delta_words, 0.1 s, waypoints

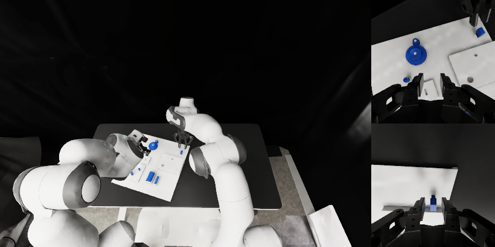R -46 1079 658, -11 88 -46, 97 0 -24, 28. L -260 1006 590, 28 88 38, 80 0 -60, 28. Camera 1132, -2 79 62, 100 2 0

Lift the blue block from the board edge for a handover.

R left 2 down 10 near 7 tipaway 1 close 1 L left 1 tipnear 1 ccw 1 close 1
